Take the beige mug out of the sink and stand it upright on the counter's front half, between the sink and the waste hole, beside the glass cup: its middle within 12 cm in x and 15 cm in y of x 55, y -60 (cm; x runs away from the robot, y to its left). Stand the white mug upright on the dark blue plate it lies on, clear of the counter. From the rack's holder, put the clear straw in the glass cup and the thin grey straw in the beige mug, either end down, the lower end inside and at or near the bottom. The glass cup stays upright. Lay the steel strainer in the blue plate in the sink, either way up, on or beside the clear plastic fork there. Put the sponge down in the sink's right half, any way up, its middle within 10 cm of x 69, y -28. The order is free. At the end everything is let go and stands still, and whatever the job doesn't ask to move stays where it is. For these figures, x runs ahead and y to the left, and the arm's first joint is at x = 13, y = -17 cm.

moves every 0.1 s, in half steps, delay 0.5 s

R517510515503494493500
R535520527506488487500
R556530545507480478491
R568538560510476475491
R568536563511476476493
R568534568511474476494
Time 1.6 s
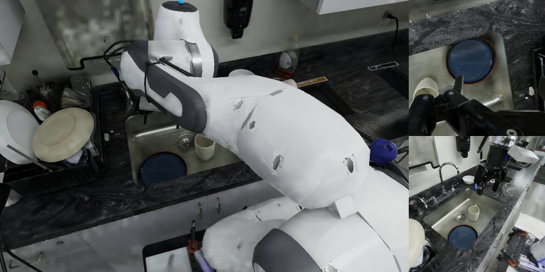C549 R467642380478597498403478496088e539573275

R570534569511474473494
R565530565511476476500
R566530567510474475495
R568532570511472473495
R566528567511474476500
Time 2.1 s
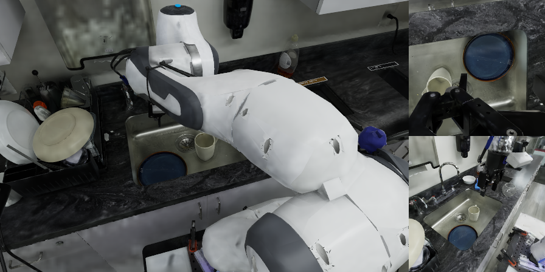C549 R477648386490600500402490484078e537571279

R567530569512474475495
R570532569511474473495
R566530564511474476500
R567532566511474476494
R570532569511472473494
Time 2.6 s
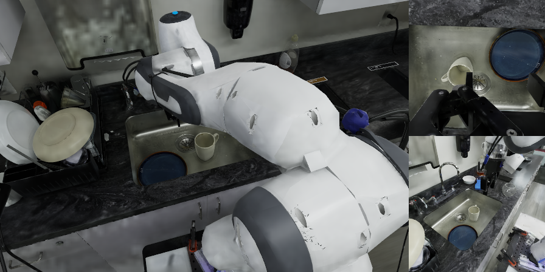C549 R490655398507600506406509468068e534569285

R565530562512474475500
R565530565511474473496
R567530566511472473500
R562526562511474476500
R563528566511472476495
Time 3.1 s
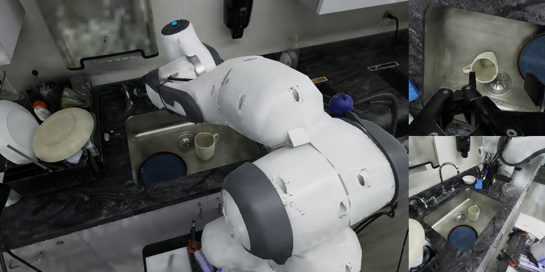C549 R500660407520597513413524456059e531568291

R565528570510472475495
R561524563511474476500
R563526566511474476500
R562526569510472475500
R560524566509474477500
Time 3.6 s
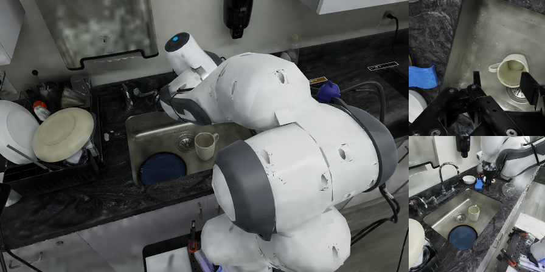C549 R513667419534591524427542445051e529567297

R560526569509476477493
R562526572510476479493
R557524568511478481500
R558522574511478481500
R558522581511478481500
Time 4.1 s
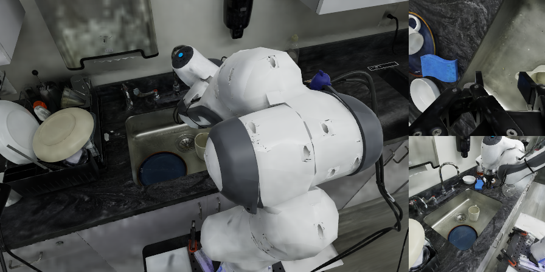C549 R523671429543584534443554438047e527566304

R554518579511480483500
R555520584511480483500
R557522587510480482500
R554520582509480485500
R555522584509480485500
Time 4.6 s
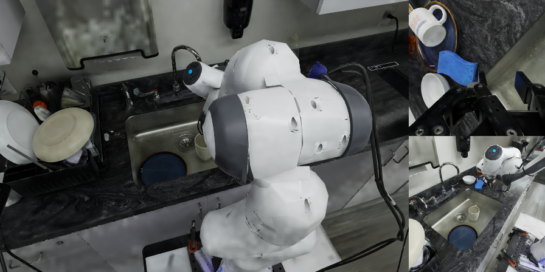C549 R536676440550574546465565433040e527567314

R557522587511478483500
R552520583510480486500
R555522584510480486500
R556522585509480485500
R552520583508480487500
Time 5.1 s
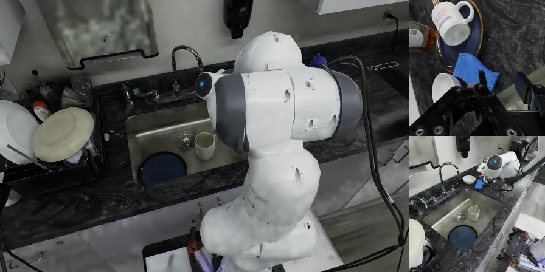C549 R547680452553565555482572433040e529569326

R553522585508480487500
R557524587507480486500
R554522582508480487500
R555524584508482487500
R554524582507482488500
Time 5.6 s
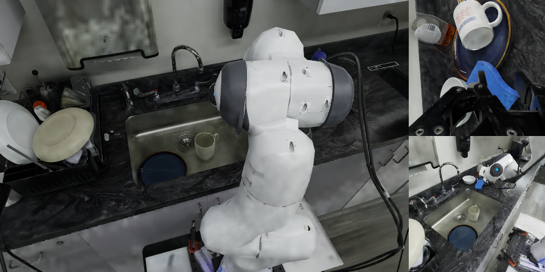C549 R556684463553556564498576435040e532572336

R550522580506484491500
R536516562506488494500
R530516557503492498500
R524514551504494499500
R522510548503494501500
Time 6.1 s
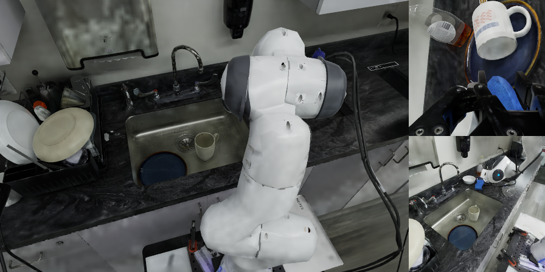C549 R567688475551547572515578439040e535578347

R521510543503494501500
R520508537
R516508532
R514506529
R514504529501496502500
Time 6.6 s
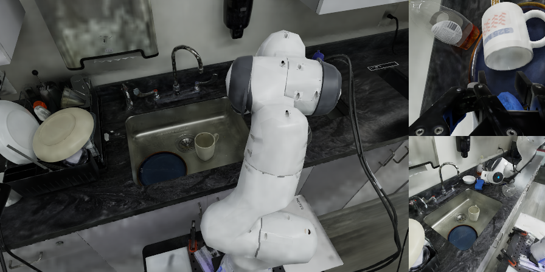C549 R573692484550542576522578442040e538584356

R514504529
R512504526
R509502521
R507500514
R505498511
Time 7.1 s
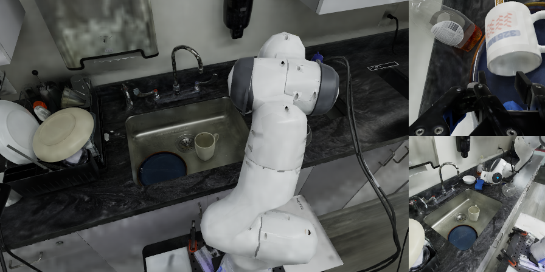C549 R576693488549541576524578442040e539587359

R505496511
R506496508
R503498505
hold
hold
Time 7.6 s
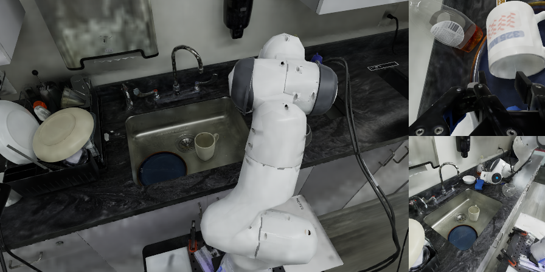C549 R577694490549541577524578443040e540589361

hold
hold
hold
hold
R505504511
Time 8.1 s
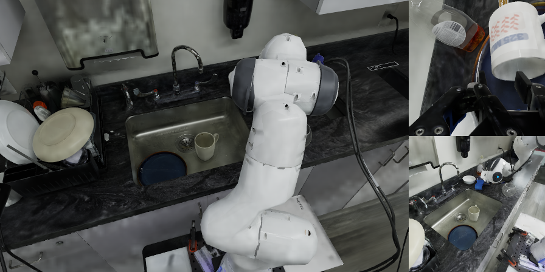C549 R578694491548542577524579443040e540589361

R512508521
R521516536
R530524550
R532524548
R529524543
R520516530
R512510518
R507504510
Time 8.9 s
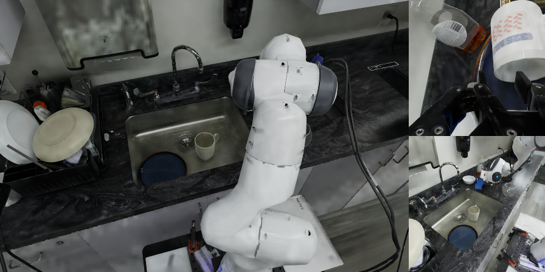C549 R579694494548541578524579443040e541591363

R503500505
R504498502498498497460
R504498502498500497460
R504500502499500498463
R503502501499500498472
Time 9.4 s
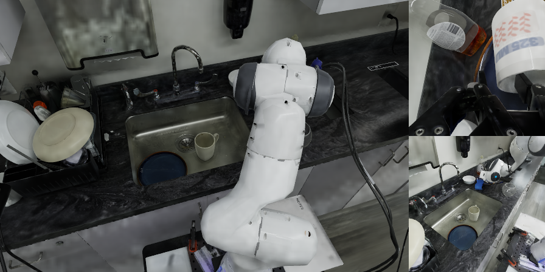C549 R583698500548541578523579444040e543596367

R503502501499500498481
R502502499500500500490
R500480500500500500492
R500462500500502500492
R500430500500502500492
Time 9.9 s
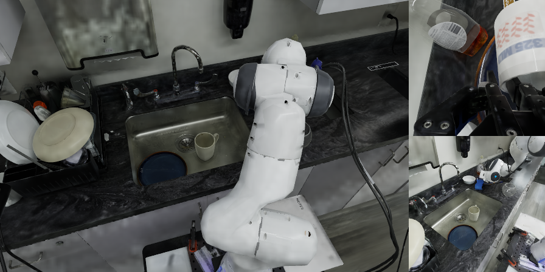C549 R583698500548541578524579443010e543597368

R502400499
R502406499
R501422494
R502450492
R501470490
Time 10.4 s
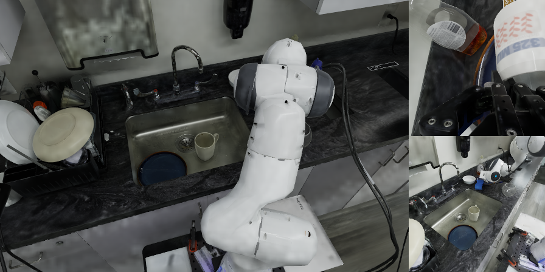C549 R583698500547542577524578443008e543596367

R500478488
R500478488
R498478489
R498480489
R499484491
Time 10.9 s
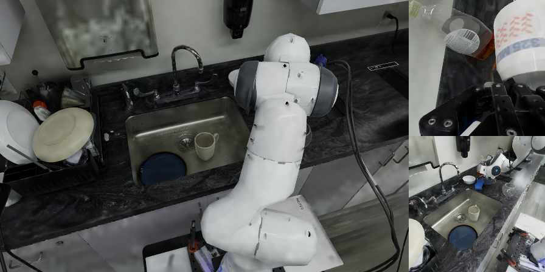C549 R583688502547542578524578443008e543593365

R500492493
R501498497
hold
hold
R502502503
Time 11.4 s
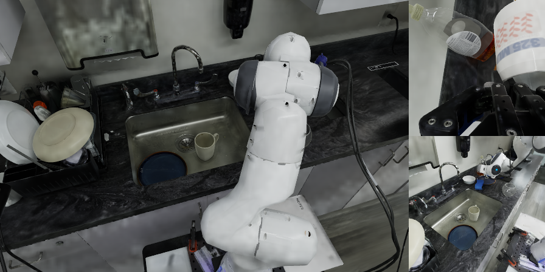C549 R583686501547542577524578443008e543592364

R502500503
R501500504
hold
hold
hold
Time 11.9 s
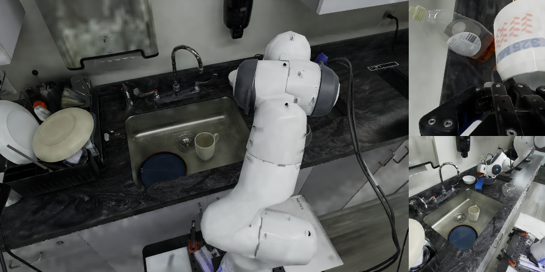C549 R583685500548542577524578443008e542591363

hold
R503498505504506507492
R504496507509512513492
R507490510514520524492
R508486512519526533492
R510482515523530538492
R511478517525532538492
R513478516525532538492
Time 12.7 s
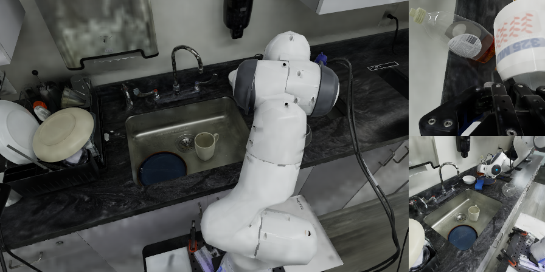C549 R583685500549542577522579443008e542591363

R513480516525532538492
R516482513525532541492
R518482512525534541492
R519482511525534541492
R519482511526534540492
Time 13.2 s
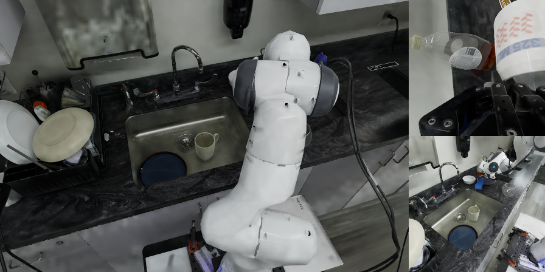C549 R586683501555544571494587451008e542591363

R517484511526534540492
R518486510526534540492
R517486508526534540492
R519486507526534540492
R519488507528534539492
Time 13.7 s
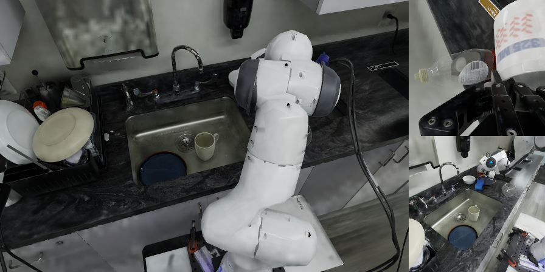C549 R588680501559548565466588466008e543591363

R519488507528534539492
R518490505527534537492
R518490505525534538492
R517490503526534540492
R518490502528534539492
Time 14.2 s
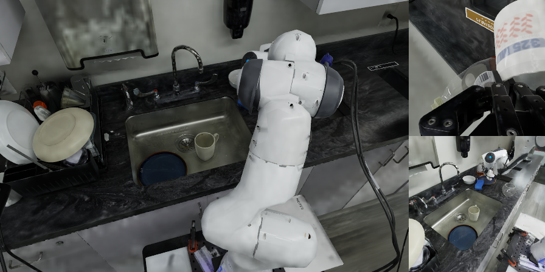C549 R592679500561554558440579489008e544591362

R517492501528534539492
R516492502528534539492
R513494501528534539492
R512496500528534539492
R512502500529534541492
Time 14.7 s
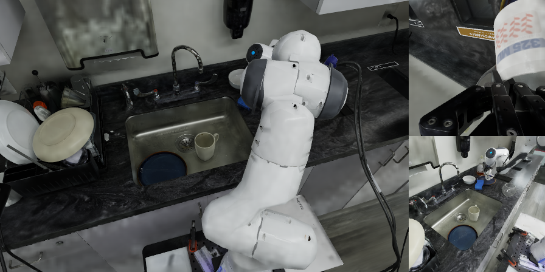C549 R595679499560560553424563514008e546591362

R509510499529532541492
R508518497529532541492
R505526497530532542492
R501536497529532543492
R499538498528528542492
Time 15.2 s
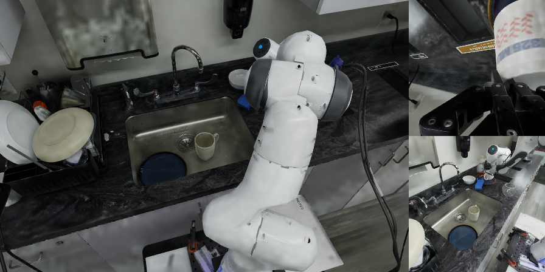C549 R598681496557567548418541540008e548591361

R498530504524522532492
R496526508520512523492
R493520512515506516492
R493518514513502513492
R495518515511502509492
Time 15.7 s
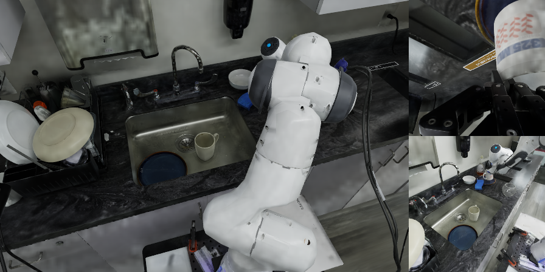C549 R601685493553572545424517563008e550591361

R495516515511500509492
R498514516510500508492
R498512516511498505492
R499508517511498505492
R499502517511498505492
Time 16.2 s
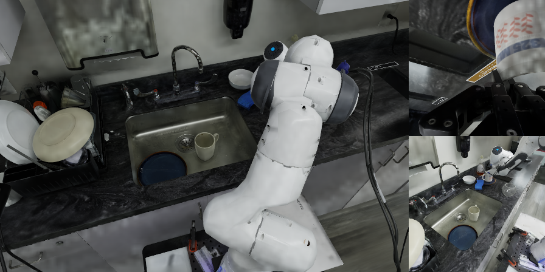C549 R601690492549575544429505570008e552593361

R498502518509496503492
R497502517509496503492
R497502517509496503492
R497502517509496503492
R500500514507498503492
